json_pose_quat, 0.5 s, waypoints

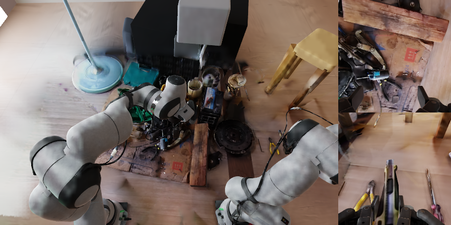R 360 -722 59, 75 6 -66, 6 -100 -3, 36. L 367 -22 272, -12 0 -99, -99 -4 12, 89. Camera -101 10 1187, 54 0 -84, -2 -100 -1
{"right": {"position": [0.360, -0.722, 0.059], "rotation": [0.023, -0.911, -0.021, -0.410], "gripper": 0.036}, "left": {"position": [0.367, -0.022, 0.272], "rotation": [0.041, 0.720, -0.692, -0.043], "gripper": 0.089}}

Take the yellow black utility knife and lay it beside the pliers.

{"right": {"position": [0.360, -0.742, 0.025], "rotation": [0.001, -0.913, -0.001, -0.408], "gripper": 0.000}, "left": {"position": [0.371, -0.015, 0.270], "rotation": [0.030, 0.707, -0.706, -0.030], "gripper": 0.090}}
